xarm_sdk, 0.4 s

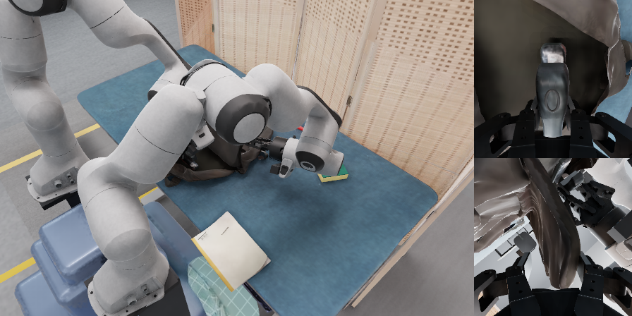R 494 -120 139, -36 93 -11, -75 -22 62, 50. L 339 22 66, -2 30 -95, -100 -3 1, 26. Camera -67 -737 942, 44 52 -73, 76 -65 0
right.set_servo_cartesian([494.4, -120.4, 138.9, 99.7, 50.7, -151.0])
right.set_gripper_position(500)
left.set_servo_cartesian([338.7, 22.0, 66.1, 179.4, 17.7, -88.2])
left.set_gripper_position(258)

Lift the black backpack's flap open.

right.set_servo_cartesian([494.4, -120.2, 138.9, 99.8, 50.7, -151.0])
left.set_servo_cartesian([336.8, 18.0, 55.1, 179.7, 18.1, -88.7])
left.set_gripper_position(0)
